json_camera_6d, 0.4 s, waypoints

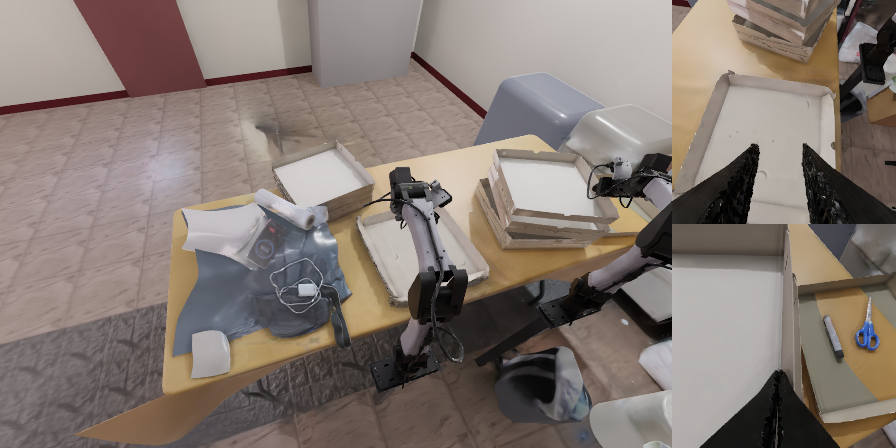R 980 -134 1057, 10 -9 99, 99 10 -9, 3. L 294 -16 874, 66 18 73, 43 70 -57, 40. Camera 950, 0 -62 -78
{"right": {"position": [0.980, -0.134, 1.057], "rotation": [0.094, -0.990, -0.102, 0.991, 0.102, -0.086], "gripper": 0.003}, "left": {"position": [0.294, -0.016, 0.874], "rotation": [0.612, -0.692, -0.383, 0.432, 0.698, -0.571], "gripper": 0.040}}

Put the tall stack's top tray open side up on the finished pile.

{"right": {"position": [0.994, -0.117, 1.071], "rotation": [0.104, -0.989, -0.105, 0.990, 0.113, -0.088], "gripper": 0.000}, "left": {"position": [0.292, -0.031, 0.865], "rotation": [0.584, -0.702, -0.408, 0.434, 0.695, -0.573], "gripper": 0.040}}
